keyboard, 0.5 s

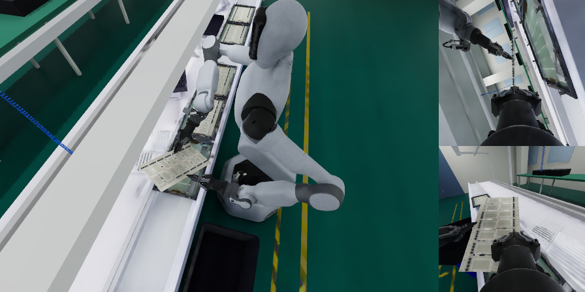R -230 915 548, -54 57 -62, -72 7 69, 7. L -149 900 405, -95 -12 29, -21 93 -29, 2. Camera 1052, 0 84 54, 100 0 0

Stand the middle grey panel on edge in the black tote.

R> a1 f1 w1 z16 L> f1 s1 x2
